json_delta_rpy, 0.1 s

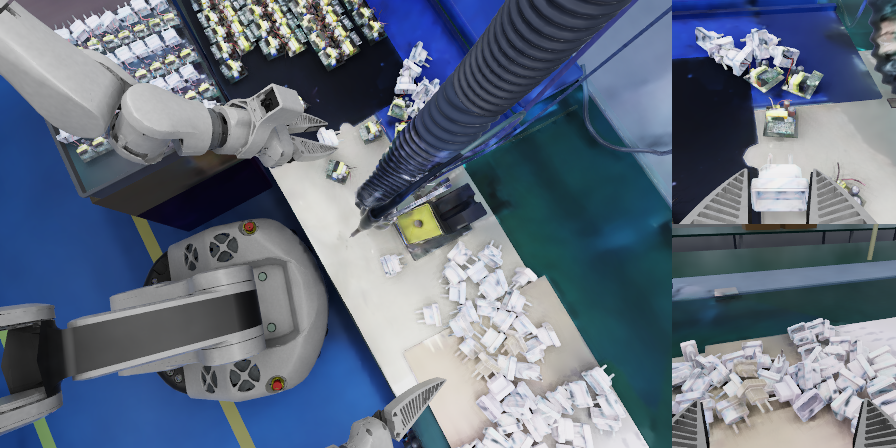R 511 -228 133, 90 -1 -44, -1 -100 0, 119. L 422 304 66, 67 12 -73, 17 -98 0, 46. Base. Camera 387 35 710, 3 15 -99, 98 -21 0

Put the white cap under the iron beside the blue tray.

{"left": {"position": {"x": 11.6, "y": 9.7, "z": 5.2}, "rotation": {"roll": 0.1, "pitch": -0.4, "yaw": -0.4}, "grip": 0.29}}
